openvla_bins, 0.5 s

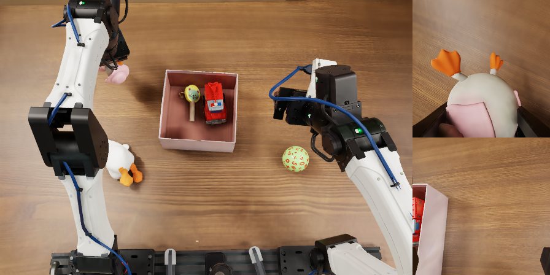R 201 -85 760, -14 -36 92, 98 8 18, 94. L -258 -195 870, -29 12 95, 88 -37 31, 46. Camera 896, 0 -31 -95

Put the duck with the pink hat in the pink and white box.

128 128 128 128 128 128 255 157 144 117 108 159 191 103
